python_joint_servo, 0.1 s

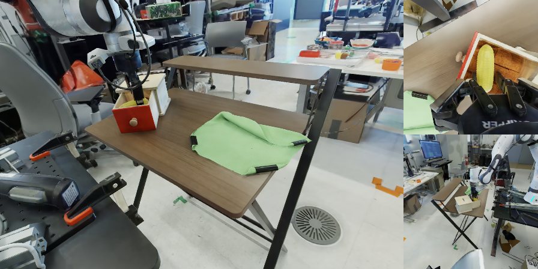R joints 8 37 8 -115 -12 151 43, 571 178 76, 0 0 -100, 30 95 0, 44. Camera 295 -458 342, 54 66 -52, 73 -68 -10
arm.servo_j([0.140, 0.648, 0.147, -1.999, -0.214, 2.640, 0.754])
arm.gripper.move(0.044)

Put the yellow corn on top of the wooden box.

arm.servo_j([0.143, 0.650, 0.145, -1.996, -0.217, 2.638, 0.757])
arm.gripper.move(0.004)
